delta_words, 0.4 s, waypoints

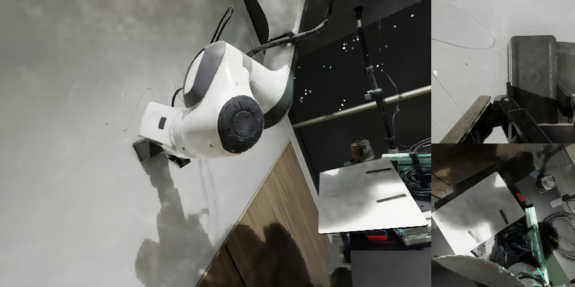R -175 34 538, -56 -1 83, -1 100 1, 49. Camera 435, -8 18 98, 91 42 0

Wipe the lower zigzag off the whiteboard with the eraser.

R right 43 down 19 near 27 tipnear 5 cw 3 tipright 2 close 41
